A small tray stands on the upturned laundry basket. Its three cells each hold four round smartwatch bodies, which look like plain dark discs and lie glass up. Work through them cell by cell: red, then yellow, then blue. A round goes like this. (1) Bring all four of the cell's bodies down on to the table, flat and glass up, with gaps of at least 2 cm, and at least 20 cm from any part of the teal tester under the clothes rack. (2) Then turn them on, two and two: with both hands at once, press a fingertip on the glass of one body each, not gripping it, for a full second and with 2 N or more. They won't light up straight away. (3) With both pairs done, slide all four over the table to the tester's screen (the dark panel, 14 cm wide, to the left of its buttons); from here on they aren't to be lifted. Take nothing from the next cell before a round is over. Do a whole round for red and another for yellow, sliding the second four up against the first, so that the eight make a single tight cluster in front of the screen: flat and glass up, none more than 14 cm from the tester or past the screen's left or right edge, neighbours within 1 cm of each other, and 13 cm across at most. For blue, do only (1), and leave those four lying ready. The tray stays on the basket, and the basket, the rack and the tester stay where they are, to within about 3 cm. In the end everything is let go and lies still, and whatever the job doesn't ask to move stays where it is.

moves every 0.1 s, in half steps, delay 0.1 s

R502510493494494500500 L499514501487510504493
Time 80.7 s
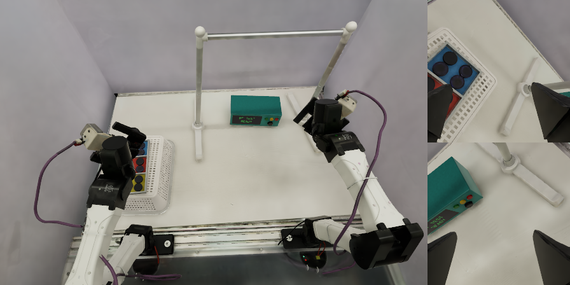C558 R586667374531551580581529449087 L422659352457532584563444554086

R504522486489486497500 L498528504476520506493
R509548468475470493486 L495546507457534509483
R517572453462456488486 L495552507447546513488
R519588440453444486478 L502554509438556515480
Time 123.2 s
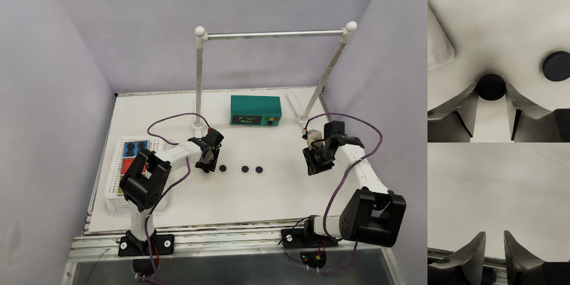C558 R594711344491597523595501531022 L488731357507595531597500476028

R474504507 L518484511509498498512
R438510515500502500500 L518468511509498498510
R408514524 L518450508507498499500
R371522533503508500500 L518430508507498499500
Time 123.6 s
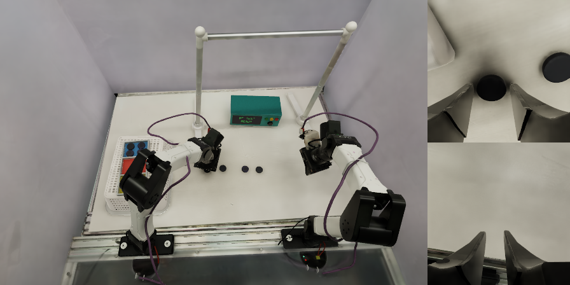C558 R590711345491597523594501533022 L488731357507595532597500477039

R351528541504512502500 L519412509509498498500
R339528549504518502500 L514416512509496495495
R333524557508522503500 L507428510509494495495
R340516564511524503500 L491446508506490495486
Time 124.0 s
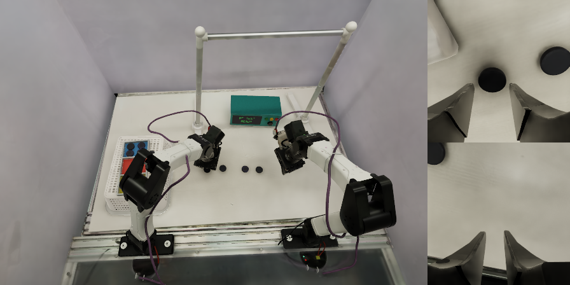C558 R566716348490598519593503537022 L488728357505595529597502477037

R348514565514524504500 L485458511503488494489
R368516557514522504500 L489472515502486493489
R386520550511520503500 L495484515500484492500
R412528539510516502500 L507486510502488493500
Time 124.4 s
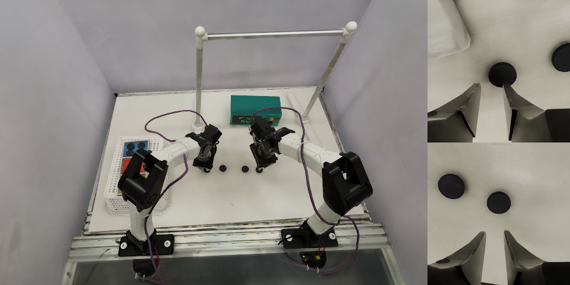C558 R544720354490597522595503532022 L485728357504596527598502480022

R430530533510514502500 L512490508502490493500
R456528526510512502500 L514490506503494494500
R473524521510510502500 L512488508503494494500
R482512519510506502500 L511486509504496496500
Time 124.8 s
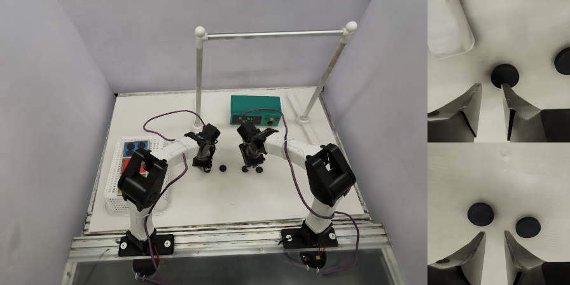C558 R534725357490597523596503528022 L484728357504597526599500483021

R489506515508504500500 L511486509504496496500
R494506508506504497500 L511486509504496496500
R496508504 L511486509504496496500
R496508504 L511486509504496496500
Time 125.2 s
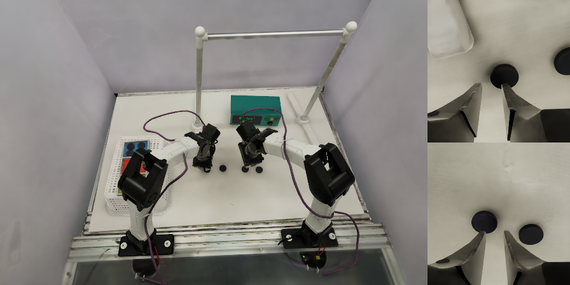C558 R534725359489596525596504526022 L484728357504597526599500484021

R494508503 L508486509504498496500
R494506503 L508486509
R497504503 L508486509
L508486509
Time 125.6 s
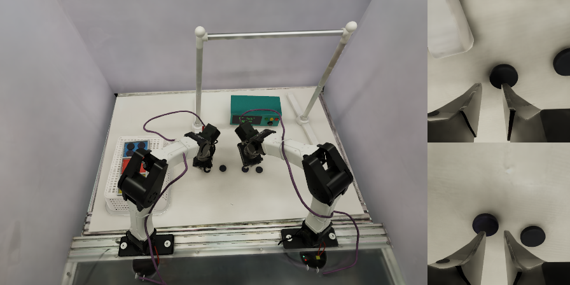C558 R533726359491596526597502526022 L485728357504597526599500485021

L508486509
L505490506
L503492503
L503494500
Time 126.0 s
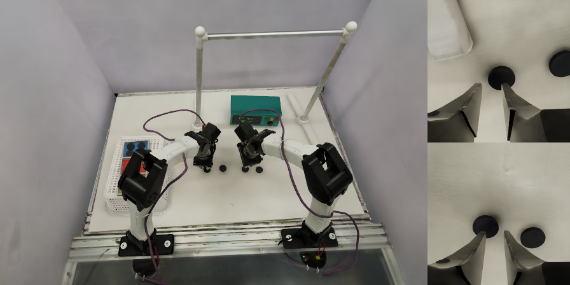C558 R533726359491596527597502525022 L485728358505596527599499485021

L503496500
L503496500
L501496501
L501496501
L500496500
L500496500
L501496501
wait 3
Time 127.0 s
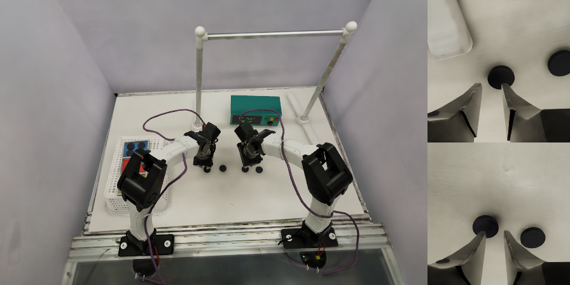C558 R533726359491596527597502525022 L485727358505596527599499485021

hold
R501508499496498498500 L497514497497500503500
R504518499493498495500 L493526495494500505500
R504524499490498495500 L492534494493500507500
R503522497490500495500 L492540491490500507500
R501514499493498495500 L491544490488500508500
R503518494493498495500 L491548487487500509500
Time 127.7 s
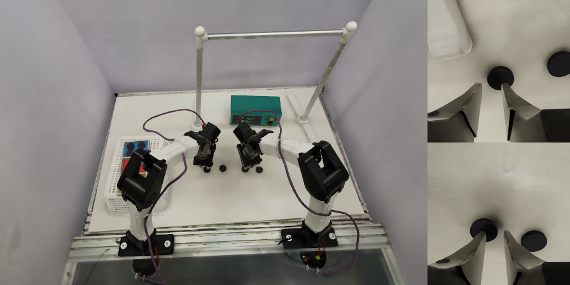C558 R533729359494597524597500525022 L486727358505596528599499485021

R503518494494498497500 L491544490487500509500
R503518494 L492536491490500507500
R503518494 L492530491493500507500
R503518494 L492530491493500507500
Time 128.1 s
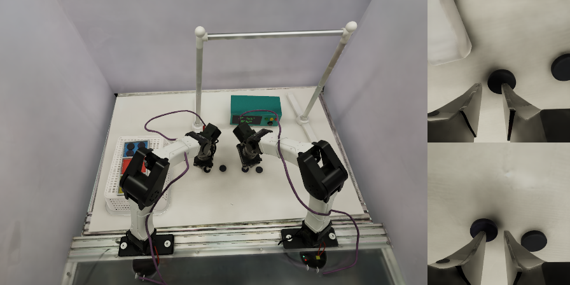C558 R533729359494597524597500525022 L485729358504597526599500485021

R504518496 L492530491493500507500
R504518496 L492530491491500505500
R504518496 L493528490491500505500
R503518494 L493528490491500505500
R503518494 L492526491493500507500
R503518494 L492526491494500505500
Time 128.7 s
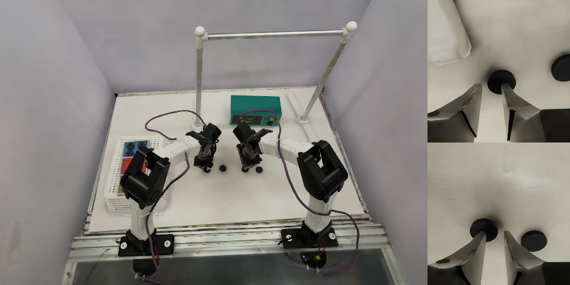C558 R533729359494597524597500525022 L485729358504597525599500485021

R503518494 L492526491494500505500
R503518494 L493526490493500504500
R503518494 L493526490493500504500
R504518496 L493526490494500505500
R504518496 L492526491494500505500
R504518496 L492526491494500505500
R503518494 L492526491493500504500
R503518494 L493526490493500504500
R503518494 L493526490493500504500
R503518494 L492526491494500505500
R504518496 L492526491494500505500
R504518496 L492526491494500505500
R504502496 L493514490496500504500
R503484494 L493500490496500504500
R523454498500498500500 L495466491
R542426502503498503500 L498432491499500501500
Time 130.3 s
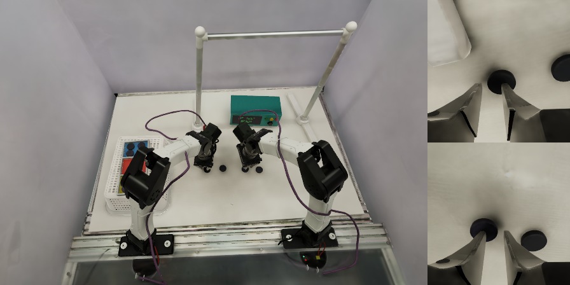C558 R533729359494597523597500525022 L485729358503597525599500485021

R575440508507498505500 L542432502
R598458513510500508500 L586444511503500497500
R581496503508498506500 L600476512
R550526490504494504500 L589518500499498501500
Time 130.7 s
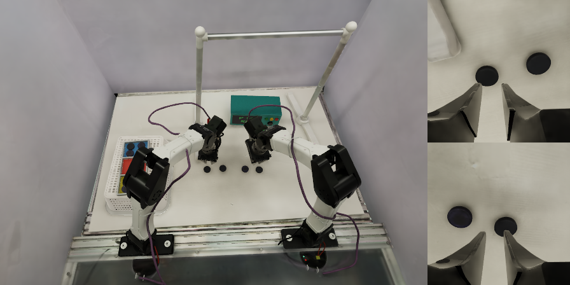C558 R544722360494596526597500523022 L494720362507596528599498484021

R510524493503490506500 L536544486494494505500
R493506501504490507500 L502542485495492507500
R490492509507494507500 L487518495501492504500
R490492507505494506500 L487510498503492503500
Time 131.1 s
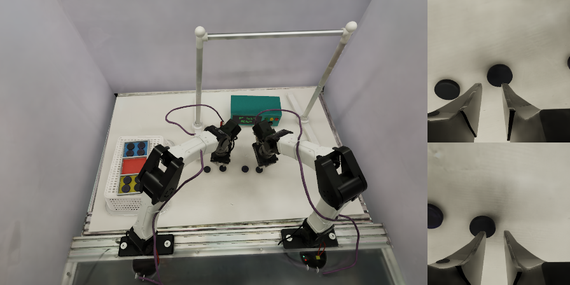C558 R549726359495597526597499524022 L504725360507597525598497482021

R493492504503496506500 L489506499503494503500
R494492500503496506500 L489502499503494503500
R497494500 L487502498501496504500
R496494498 L487502498501496504500
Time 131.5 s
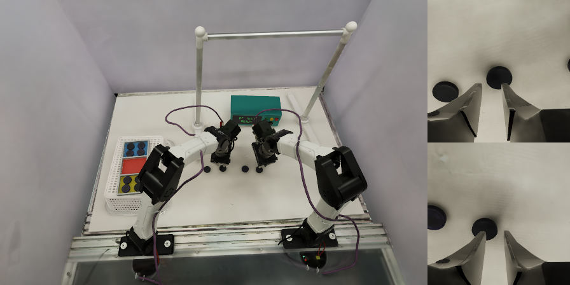C558 R548726360493596526597500525022 L504726360508596526599497483021

R499494499 L487500498501496504500
R500494500 L490500498
R502510496497500497500 L493508498498498504500
R505524493492500494500 L494518497497500506500
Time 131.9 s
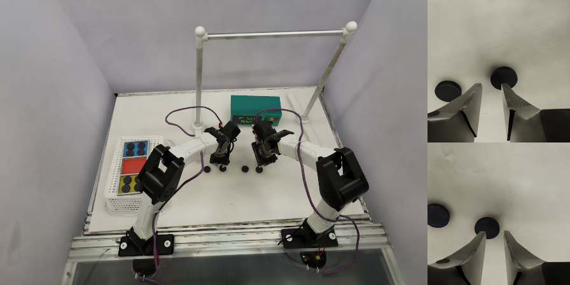C558 R548725360491596527597502526022 L502727360505597526599499485021

R508532490489500494500 L496522496496500504500
R509536489488502492500 L495528494494500505500
R508538488488502492500 L493532493493500507500
R506536489488502492500 L493534493493500507500
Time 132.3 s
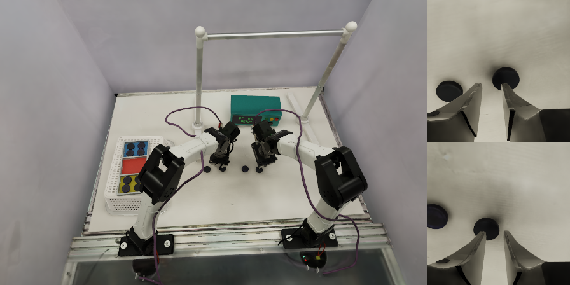C558 R548727359492596526596501526022 L502728360504597526599500485021

R506530492492502494500 L496528493494500505500
R506524492492502494500 L497520494494500503500
R505520493493502495500 L497520494494500503500
R505518493493502495500 L497520494494502503500
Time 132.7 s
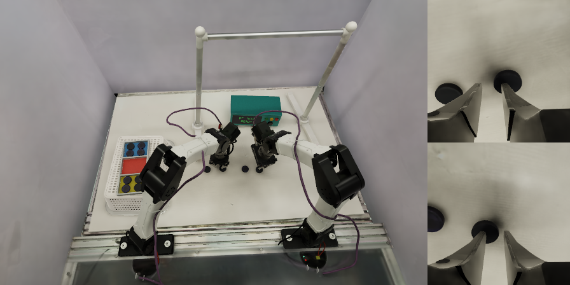C558 R548729359493597524596501526022 L501729360503597525599501486021

R506518495493502495500 L497520494494502503500
R506518495493502495500 L497520494494502503500
R505518493494502497500 L497518494
R503516494494500497500 L497518494
R503516494494500497500 L497518494
R505516493494500497500 L497518494
R503516494494500497500 L497518494
R502516493494500497500 L497518494
R503516494494500497500 L497518494
R503516494494500497500 L499518496
R505516493494502497500 L497518494
R503516494494500497500 L497518494
R503516494494500497500 L497518494
R503516494494500497500 L497518494
R503516494494500497500 L497518494
R503516494494500497500 L497518494
R503504494494502497500 L497504494
R505492493494500497500 L497492494
R503472494508504500500 L499472496511508498500
R503450494524506503500 L500452494526516493500
R504438483544510506500 L498440486545524487500
R502430479562512512500 L497428481559530482500
R496446474573514515500 L510430478571536474500
R491464475577518517500 L527428489581538467500
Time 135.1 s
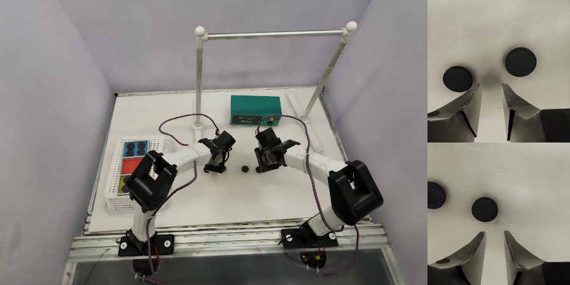C558 R550723352490592538597500526022 L496729352507594535597501478021

R493482480577522517500 L533436495585536463500
R492484485578524518500 L536442498585536463500
R491476502568524519500 L538442509575530464500
R492468515560524519500 L542434519567524467500
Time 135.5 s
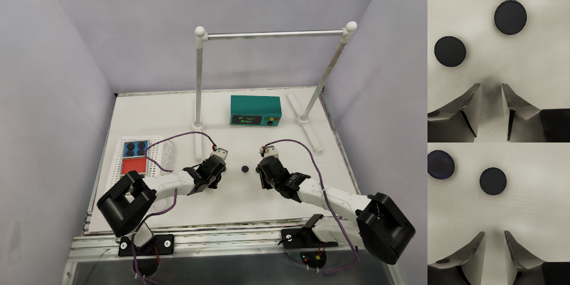C558 R550725342486576564597497525022 L494730343524579556592501460021

R493462531543522518500 L546426533551514470500
R496466531531520513500 L542428535538508476500
R500472527519516509500 L537432532528504480500
R500476521515512508500 L527442524522504486500
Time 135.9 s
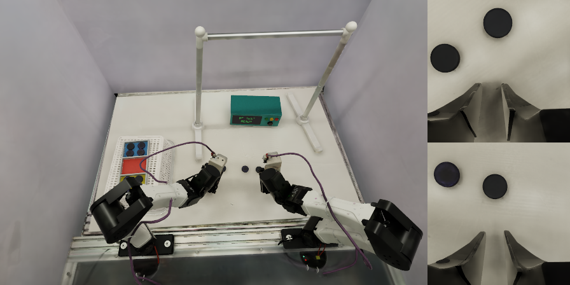C558 R549723343486563576598498519022 L496728344534566567589501454021

R501482516511510506500 L522448518518504487500
R501484513510508505500 L521452514515504489500
R501486510508508503500 L518458511513502491500
R500490506506504503500 L512474508509502495500
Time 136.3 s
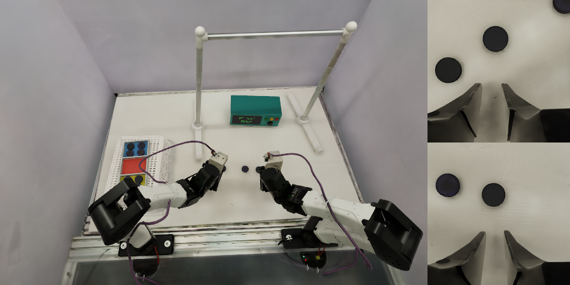C558 R549721344487560579599499516022 L498723346537561570588500453021

R500496503 L506490503
hold
hold
R501504499
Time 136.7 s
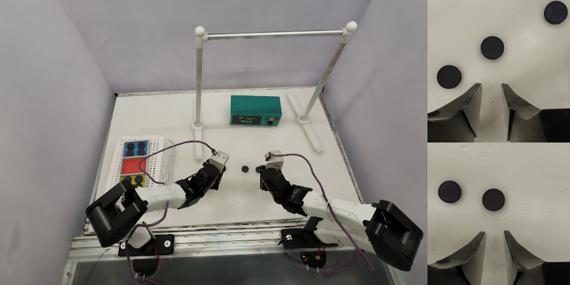C558 R548720345488558581599501514022 L500721347539558572588500453021

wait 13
L506512513
L512524525501502499500
L517530531
L520528534
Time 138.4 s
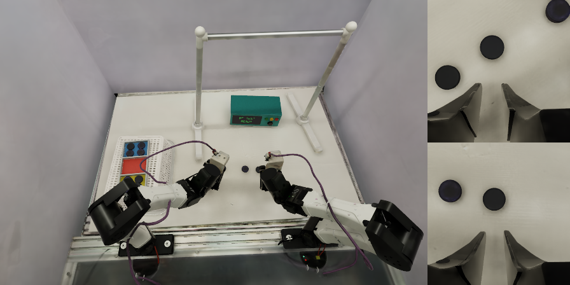C558 R548720345487558581599501515022 L500724347538559571588501453021

L520506531505502493500
L520490525506502492500
L517484519506504492500
L513488515505504493500
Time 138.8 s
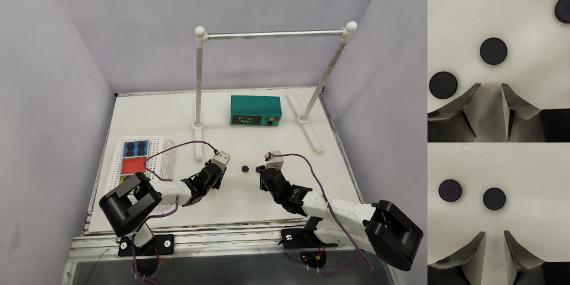C558 R548720345487558580599501515022 L501727349537559571588501453021

L511492512503504494500
L509494510
L508494509
L505498506
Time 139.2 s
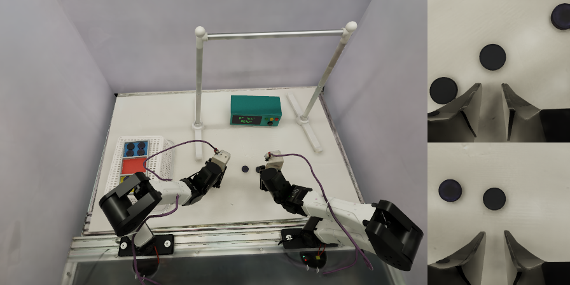C558 R548720345487558580599501515022 L502726351539558572588500452021

L507504507
L507512510
L506516513
L508518515
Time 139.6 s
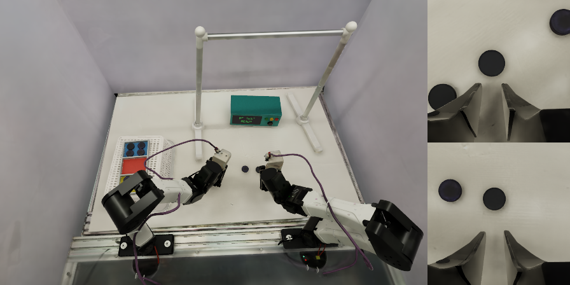C558 R548720345487558580599501515022 L503727352540557572587500451021

L514514525501498499500
L521512535504498499500
L529508552506500497500
L532504562506500497500
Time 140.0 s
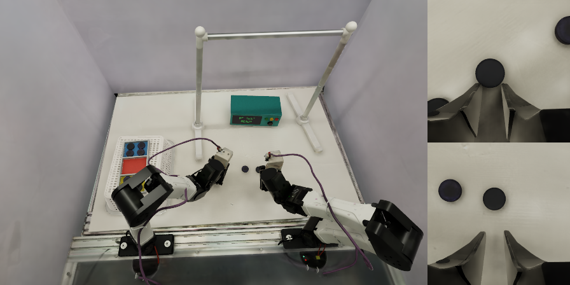C558 R548720345487558580599501515022 L505730356540557572588500452021

L537504574506500497500
L543506577506500497500
L546508580507502496500
L546508577507502496500
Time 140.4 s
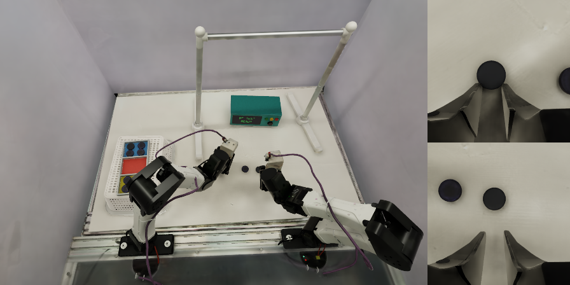C558 R548720345487558580599501515022 L512729369541552575588499453021

L543510577507502496500
L543510577507502499500
L544510579509502498500
L543512577509502498500
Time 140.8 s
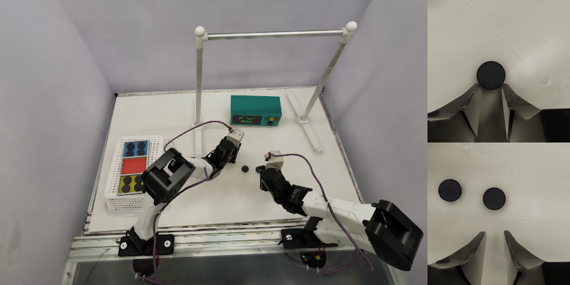C558 R548720345487558580599501515022 L520729383543546578588499452021

L538512568509500498500
L534514561509500498500
L527516548506500497500
L522516539504502499500
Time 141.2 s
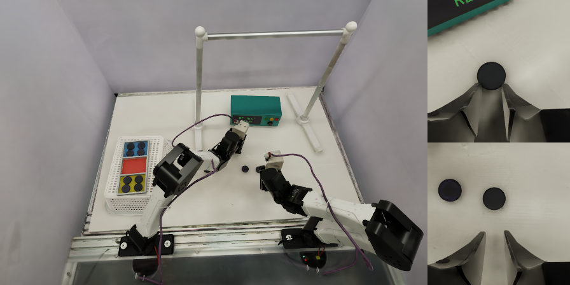C558 R548720345487558580599501515022 L527729395544539581588499452021

L513518526
L508518515499502501500
L501518504
L500520497
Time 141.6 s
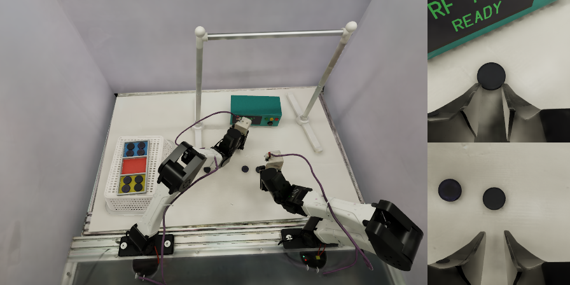C558 R548720345487558580599501515022 L530729401545535582588499452021

L497520494
L497520494
L496520493
L496520493
L496518493
L497518494
L497518494
L497518494
L496518493
L496518493
L496516493
L496516493
L496516493
L496516493
L496516493
L497516494
R498510510 L493504490
R495522521500496500500 L491492484
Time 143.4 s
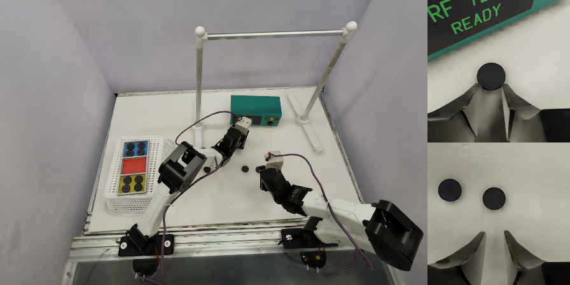C558 R548721345487558580599500515022 L530729401545535582588499452021

R493528528 L484460471
R490520533504496504500 L477430459
R483502526507496507500 L455402433493502507500
R479484524511496512500 L443374416493504504500
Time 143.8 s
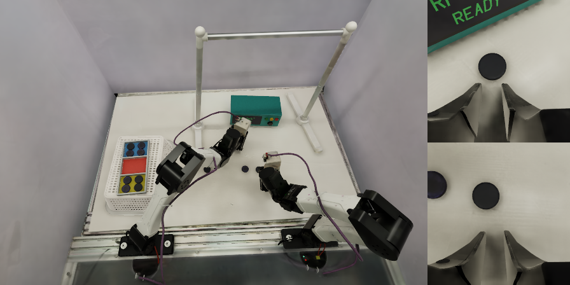C558 R550727346490562578599496516022 L527729398545540580587500451021

R479480519509498510500 L428372403496506501500
R487484515508500509500 L420374400502506496500
R489488512505500506500 L412394399505506493500
R491488511505500506500 L404420400504506496500
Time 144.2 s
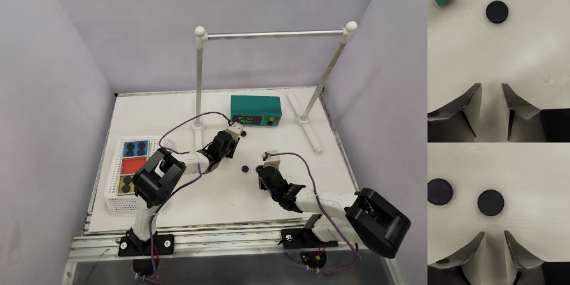C558 R549727348488560579599498517022 L514721380544552573586501448021

R492490510504500504500 L401432403504506496500
R494492508 L403432405507508496500
R495500510 L411434411509508495500
R495506513 L418438415509508495500
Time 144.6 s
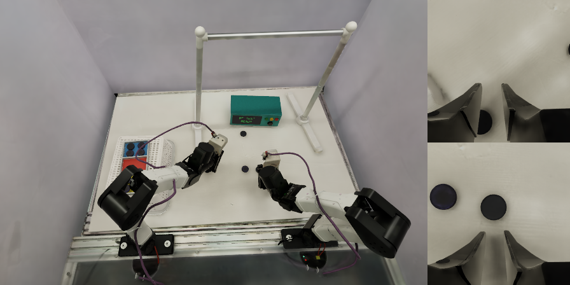C558 R548726349487559580599499517022 L497719362544559568584500446021

R495512518 L431460430507508496500
R495512521 L442484439506508497500
R488510535 L458506457506506497500
R483506547 L473516470507506499500
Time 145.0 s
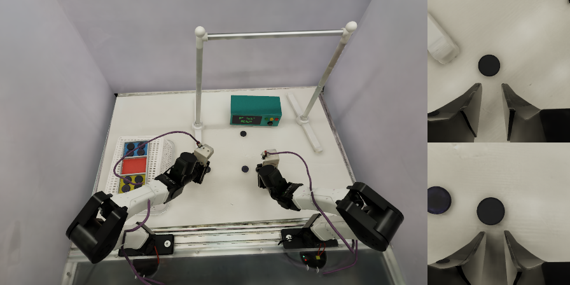C558 R548729350488560579599498516022 L485718349545561565583498444021

R478502568504498504500 L489504491512504495500
R479502581 L501486507517504492500
R480504591 L509466522522502488500
R477504597500494500500 L514458528525502488500
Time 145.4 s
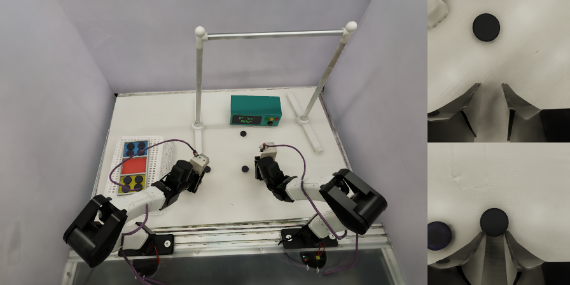C558 R546729361488557581599501514022 L480726342544567560582498442021

R475506598501492499500 L516456529523502487500
R475506598501492499500 L514456528522500488500
R477506597501494499500 L514458528522500488500
R478508595500494497500 L513458526520500490500
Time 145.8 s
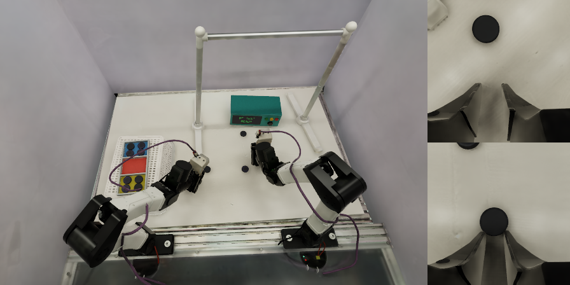C558 R543729378487554583599501514022 L480726343545566560581498442021

R480510588501494499500 L512460525520500490500
R482510581501494499500 L510464523517500492500
R485512564 L509468519515500492500
R488512552500496497500 L505480514510498496500
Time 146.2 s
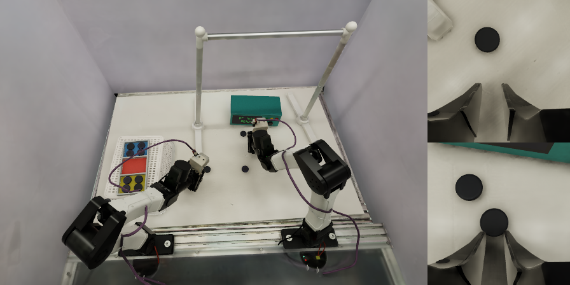C558 R540729393487551585599501515022 L481723345547561564581499441021

R490512533 L501492507
R492514521
R495514510
R497514503496498498500 L497504497
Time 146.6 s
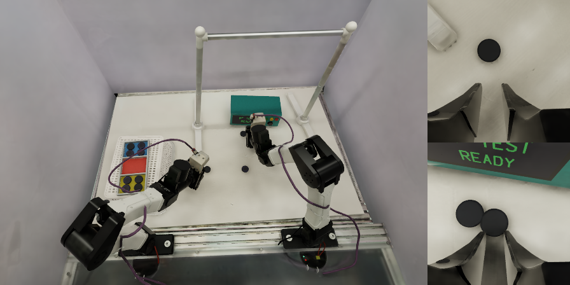C558 R539729400486549586599501515022 L482720346548558566581499441021

R499514499493498498500 L497504497
R500514497493498498500 L497504497
R499514496493498498500 L499504496
R500514497493498498500 L499504496
